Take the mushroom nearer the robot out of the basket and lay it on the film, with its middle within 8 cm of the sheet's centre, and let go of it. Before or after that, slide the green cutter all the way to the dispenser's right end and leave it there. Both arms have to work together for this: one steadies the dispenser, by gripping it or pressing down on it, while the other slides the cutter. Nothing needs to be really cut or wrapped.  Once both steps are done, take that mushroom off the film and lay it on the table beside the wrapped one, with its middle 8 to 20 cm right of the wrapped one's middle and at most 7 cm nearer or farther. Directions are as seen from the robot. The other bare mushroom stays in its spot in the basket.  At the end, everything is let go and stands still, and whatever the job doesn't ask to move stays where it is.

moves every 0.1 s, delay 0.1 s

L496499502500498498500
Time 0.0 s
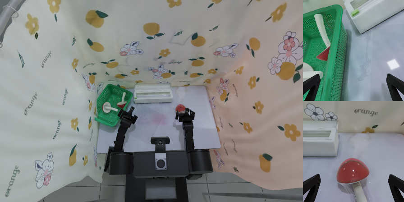C561 R560802395497537593600499503099e575814279 L449806390499565576588537469099e419807288

L492497505500496496500
L482497510499490490492
L474497515498484485492
L466493521497480482486
L463489525498478479490
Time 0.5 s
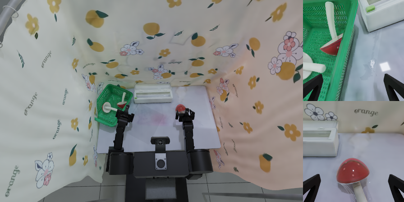C561 R560802395497537593600499503099e575814279 L442806392498568573596521483088e423808289

L463490523500475480487
L468495519499474482492
L477500513499474484490
L480499510501473486494
L485501507501472487491
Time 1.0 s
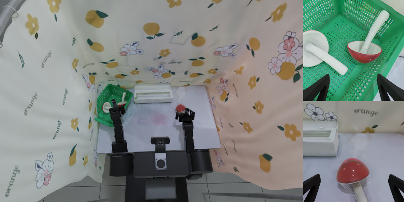C561 R560802395497537593600499503099e575814279 L425804399486571569595490530069e435810299

L487502506501471488494
L489502507501472488491
L488502507501472487494e524493528
L488502506500476489492e515491527
L488501506500480492495
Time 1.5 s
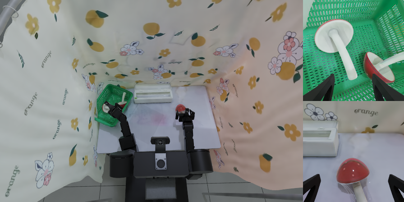C561 R560802395497537593600499503099e575814279 L417805399467575557562473573054e451810309

L494502505500486493500
L499502505500492496500
L497500504500495499500
L499499503e495498504
L499497503e494498503
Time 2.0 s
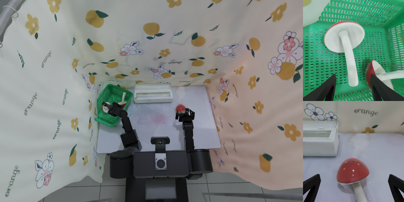C561 R560802395497537593600499503099e575814279 L415807400462578549545469584051e455807316

L499496504
L496497502
L496497502
L496497502
L498498502
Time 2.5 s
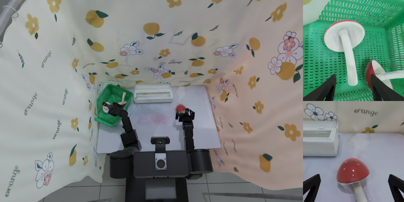C561 R560802395497537593600499503099e575814279 L415807400462578549545469584051e454807316

L500498502
hold
hold
L499503502501499499500
L498507503501498498500
L494516504501495496500
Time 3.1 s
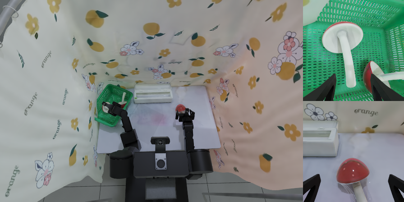C561 R560802395497537593600499503099e575814279 L415807401462578550544468584051e454807317

L492523506502494494500e495500501
L492530507501494494500e493500500
L488531507500495498500
L492527507499497498500
L494523505498498498500
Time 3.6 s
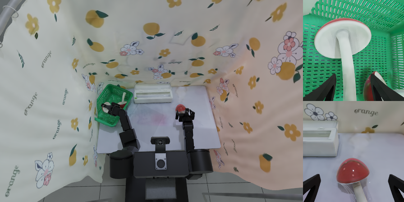C561 R560802395497537593600499503099e575814279 L411817406463578551535461585051e452807317

L497514505
L498510502e491499500
L498505500500499500460e490500498
L496501498499501503460
L499503496499500501473
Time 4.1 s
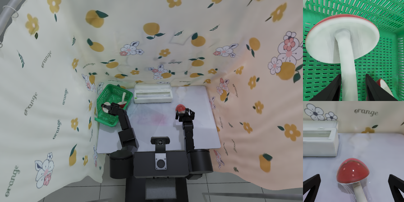C561 R560802395497537593600499503099e575814279 L409822408464579550533461586027e450806318

L500503497499500500490
L500503497499500500491
L499504496499500501491
L500502497
L500501498
L500501498
L499502498
L500502498
L500502498
hold
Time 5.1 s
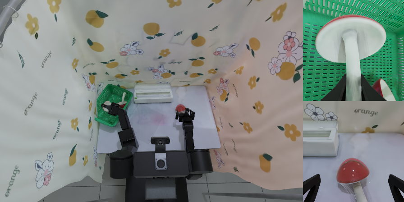C561 R560802395497537593600499503099e575814279 L409822408464579550534461586018e450806318

hold
hold
L502495499
L504490498500502500490
L509474496502505501490
L510461493503506503490
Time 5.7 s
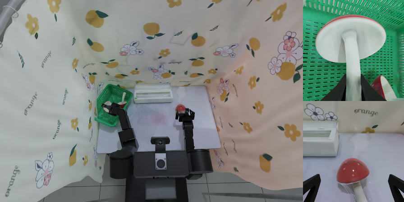C561 R560802395497537593600499503099e575814279 L411821407465580549535463586018e449806318

L516450493506508504490
L522447492506509504490e486500496
L533455488507512505490e491503491
L537463486507514507490
L548475482506515505490
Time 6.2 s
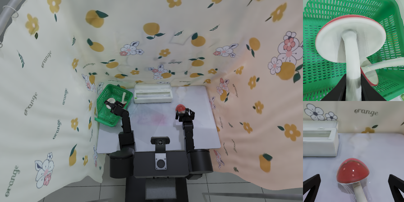C561 R560802395497537593600499503099e575814279 L423801402469575558552462576018e446807314

L553479483508516504490
L559486482506516502490
L558492480504516501490
L554502481502516499490
L551513479499515496490
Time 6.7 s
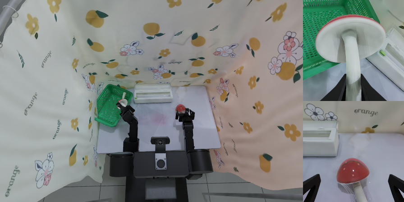C561 R560802395497537593600499503099e575814279 L448796394481569570574463557018e451811304

L549524479496514495490e503506477
L549527480495514495490e499505479
L543528482495514497490
L534529484495511497490
L523530488494507497490
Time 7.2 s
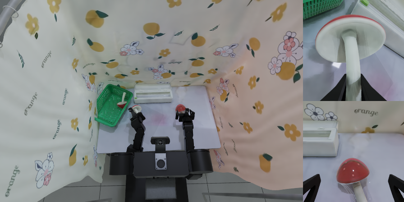C561 R560802395497537593600499503099e575814279 L471808384503574567583461540018e453814293

L518531492494505497490e491500493
L509528497496502499490e487500498
L501525499497502502490
L498519499497500500490
L499513499
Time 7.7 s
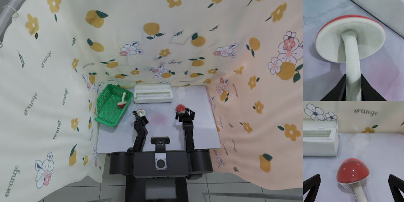C561 R560802395497537593600499503099e575814279 L478820382509577563584460537018e450815289

L499507500498500500532e494499503
L499504500498500500532e494499504
L498501502500500501523
L501499503500500499504
L501499503
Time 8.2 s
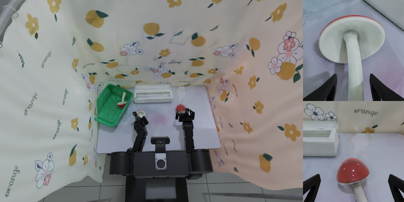C561 R560802395497537593600499503099e575814279 L477822381508579561584461538048e449815288

L501499503
L500500502
hold
hold
hold
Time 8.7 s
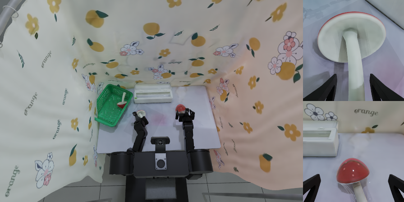C561 R560802395497537593600499503099e575814279 L477823381509579561584461538048e449815288

hold
L500499502
hold
L500499502
L500498501
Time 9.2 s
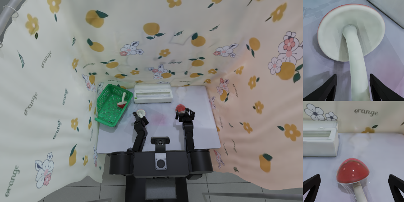C561 R560802395497537593600499503099e575814279 L477823381510579560584461538048e449815288

L500498501
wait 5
R499499503500498500500 L499496498501500501500
R498499507499497500500 L499493495
R497495517498493499482 L497484488503499501500
R495493525497489498482 L497475482505499501500
R496490533497486497471 L497470482505501502505e486499498
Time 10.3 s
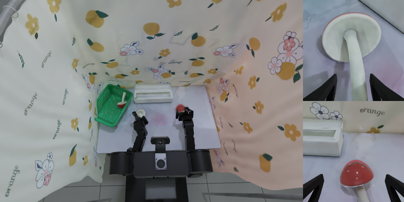C561 R558802398490539592599499511085e578813284 L476818380507578563584461538048e448814289

R492492537496484497481 L495473483504503504505e482498501
R493494539495484496472 L493474503504507508500
R493495539494484497482 L494475520504510508500
R494500539494484497477 L490475542505512511491
R495504539494484497487 L488483550503513512491
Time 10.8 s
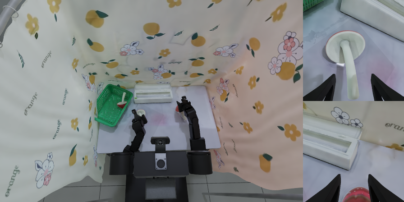C561 R551796415464546582591497542036e589805307 L474805381508574567591468526050e441812296

R496510539493484497484 L485494553501512513484
R496514539493484497491 L484499553499512514489
R497516539493485497488 L480506553498512514479
R497517538492486497493 L479509554498512514484
R499517534492488497494 L478514547497509513483
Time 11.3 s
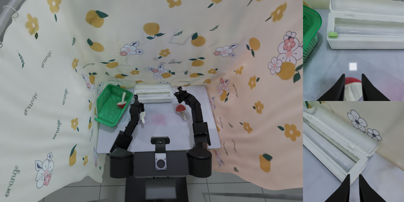C561 R544799433443553562572496570011e595790331 L470800408511574566599487498020e428801318

R501515530493490498500 L481515541497507511491
R502513520494494498494 L487514526497505508490
R503513513494497498500 L490512515497503506500
R498509504497498499500 L495508506498501503500
R496508501 L496506502
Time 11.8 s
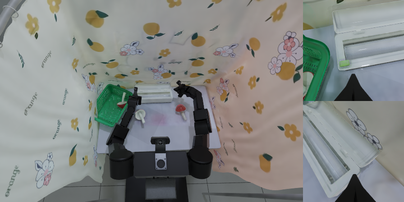C561 R544802443436559549561499580000e594774347 L464804423508577564599501487000e422792329

R493503500 L498503499e494496501
R492502499 L498503499e495496501
R492502499 L497502500
R492501500 L498501500
R494501500 L498501500
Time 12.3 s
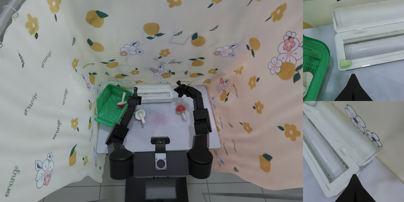C561 R543803444436559549561500579000e594774348 L464805423508577563599501487000e421791329

R498501500 L498501500
L498501500
hold
hold
hold
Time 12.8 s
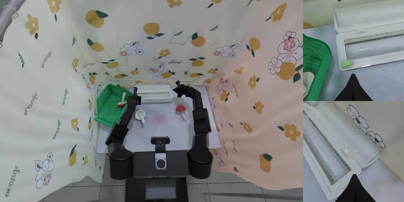C561 R542803443436560548560500580000e593774348 L463805423507577563599501487000e421791329

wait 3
R499502501 L500501503
R497505502 L499503506
R493513504 L497506513
R490519506 L497509517
R489522505 L497513517
R492523504 L498516515
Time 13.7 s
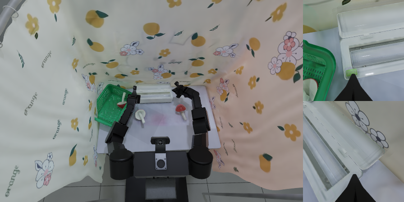C561 R540809445436559549560499580000e591773350 L461807429506577564599503487000e421789331

R497519502 L501517507
R499515500 L505517501
R500511499 L509515497
R499512498 L510517494
R499511497 L510513495
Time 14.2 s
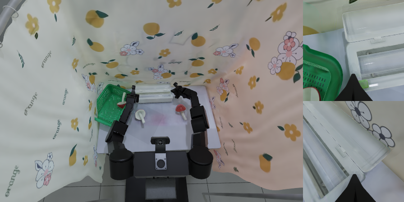C561 R539813447435558550560499580000e589770353 L458812433505576565599504488000e421788333

R499510496 L510515493498501498500
R499510496 L510514493498502498500
R499510496 L510513492497502498500
R499510496 L508512493497501499500
R499510496 L508511493
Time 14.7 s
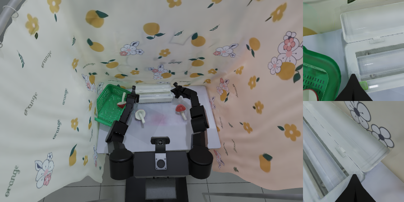C561 R539813448435558550560499580000e588770353 L458812433506576565599504487000e422788332

R499510496 L508511493
R499510496 L508511493
R499510495 L508511493
R499510495 L505510494
R499510495 L502510494
R499510495 L501510494
R499510495 L500510495
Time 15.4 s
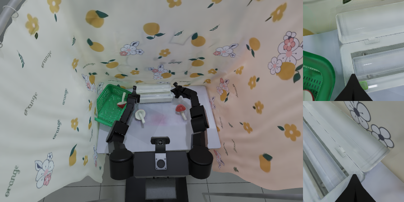C561 R539813448435558550560499580000e588770353 L460812433507575565599503487000e423789333

R499510495 L500510495
R499510495 L500510495
R499510495 L500510495
R499510495 L500510495
R499510495 L500510495
R499510495 L500510495
R499510495 L500510495
R499510495 L500510495
R499510495 L502510495
R499510495 L504509495498501500500
R499510495 L513510495499503500500
R499510495 L520510496500505500500
R499510495 L531510496501508500500
R499510495 L536509496502510500500
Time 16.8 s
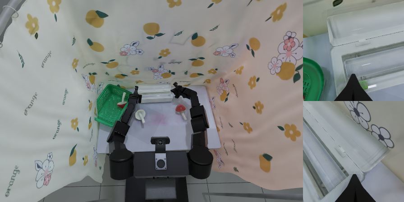C561 R539813448435558550560499580000e588770353 L466812433511574567598502482000e424790333

R499510495 L538510496502510500500
R499510495 L539510497502510500500
R499510495 L539510498502510501500
R500510495 L539510499502510502500
R500510495 L538510500501511502500
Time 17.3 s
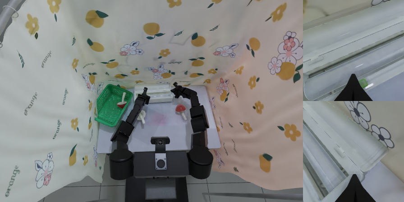C561 R539813448435558550560499580000e588770353 L486812433525567570594502465000e431791335

R500510495 L537510500501510502500
R500510495 L535510501502510502500
R500510495 L537510500502511502500
R500510495 L536510501502510503500
R500510495 L537510501502510503500
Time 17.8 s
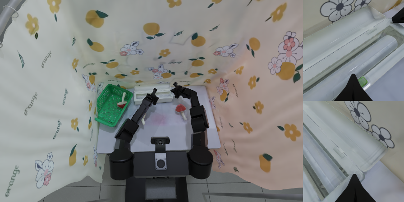C561 R538813448435558550560499580000e588770353 L506812433539561569585505448000e439789339

R500510495 L539510500502510503500e523494511
R500510495 L538510500502510503500e523493511
R500510495 L538510500502511502500
R500510496 L537511500502511503500
R501510496 L534511500502510503500
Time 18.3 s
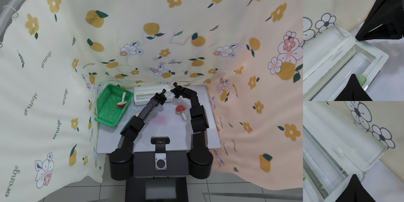C561 R538813448435558549560499580000e588770353 L526812434551555566575509434000e449786345

R501510496 L532511499502509503500
R501510496 L524511498501507504500
R501510496 L520511498500506504500
R501510496 L513511497499505503500
R500510496 L506511498499503503500
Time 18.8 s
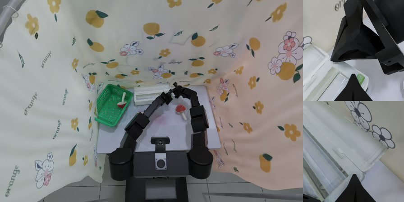C561 R538813448435558550560499580000e588770353 L539812435559551563567513427000e457781350

R500510495 L503511497499502503500
R500510495 L503511497498502504500e502494505
R500510495 L503511497498502504500e502494504
R500509495 L501511497499502504500
R500510495 L500511497499501503500
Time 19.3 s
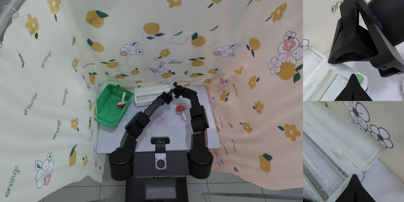C561 R539813448436558550561499579000e588770353 L540812436559551562566513426000e457779351

R500510495 L500511497498501503500
R500509495 L500511497498501503500
R500509495 L500511497499501503500
R499509495 L500511497499501503500
R500509495 L500511497498501503500
R500509495 L500511497498501503500
R500509495 L500511497499501503500
R500509495 L500510497499501503500
R500509495 L500508497498501503500
R500509495 L499505497498501503500
R500509495 L498496496499501503500
R500509495 L497487496
R500509495 L488481494499499500500
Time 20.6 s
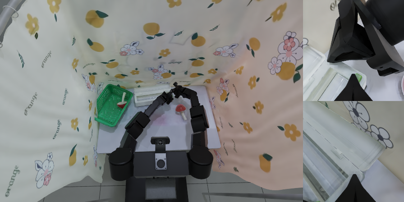C561 R539813448436558550561499579000e588770353 L540812434558555560565513426000e456780350

R499509495 L478474495500496499500
R500509495 L460474494500492498500
R500509495 L450473492500489497500
R500509495 L446477488500488497500e458516479
R500509495 L446480486499488497500e461514477
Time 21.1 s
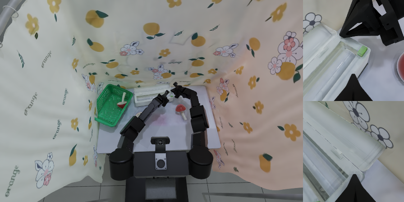C561 R539813448436558550561499579000e588770353 L526810427549562561574507433000e446787343

R500509495 L448485489500489499500
R500509495 L451490493500489498500
R499509495 L453501497499489499500
R500509495 L453508501499489500500
R500509495 L458509505499490500500
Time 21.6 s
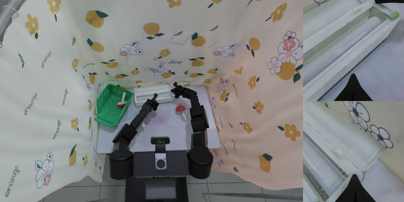C561 R539813448436558550561499579000e588770353 L503815419537567564586501449000e433794332

R500509495 L462507507500491500500
R500509495 L471500513501494500500
R500509495 L476497517501496500500
R500509495 L481493522502497500500
R500509495 L482488526503497501500
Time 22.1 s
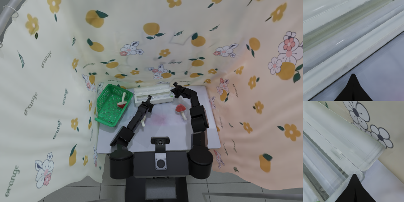C561 R539813448436558550561499579000e588770353 L492823419532570564590499457000e429796327

R500509495 L484485526503497501500
R500509495 L486478528505498500500
R500509495 L490477524505499500500
R500509495 L490479521504498500500
R500509495 L491479519504498500500
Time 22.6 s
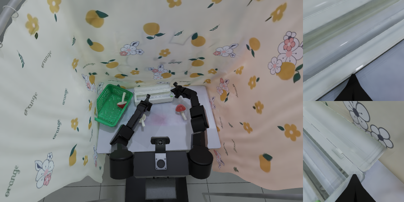C561 R539813448436558550561499579000e588770353 L490825422530572563590499457000e429795329

R500509495 L492479517505498500500
R500509495 L492479516505498499500
R500509495 L493479516504499499500
R500509495 L493479516504499500500
R500509495 L492479516505498500500
